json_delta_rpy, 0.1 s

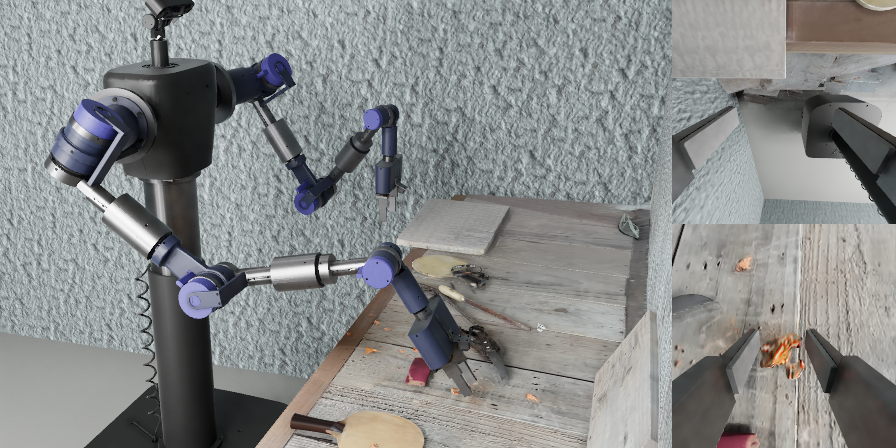R 812 -329 47, 56 2 -83, 2 -100 -1, 43. L 416 473 105, 0 2 -100, -1 -100 -2, 89. Camera 1009 -1686 881, -31 89 -34, 94 33 0

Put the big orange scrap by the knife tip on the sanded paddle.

{"right": {"position": {"x": -11.6, "y": -20.9, "z": 1.5}, "rotation": {"roll": 0.1, "pitch": 0.0, "yaw": 0.1}, "grip": 0.44}}
